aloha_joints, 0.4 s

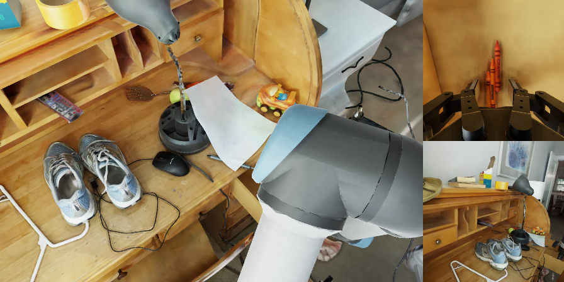R joints -241 -40 113 -166 -86 -53, 397 -412 10, 8 -1 -100, -14 -99 -1, 42. Camera 176 31 1015, 44 -34 -83, -61 -79 0
[-4.213, -0.690, 1.968, -2.896, -1.504, -0.924, 0.49]

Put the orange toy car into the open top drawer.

[-4.211, -0.721, 1.980, -2.882, -1.503, -0.929, 0.49]
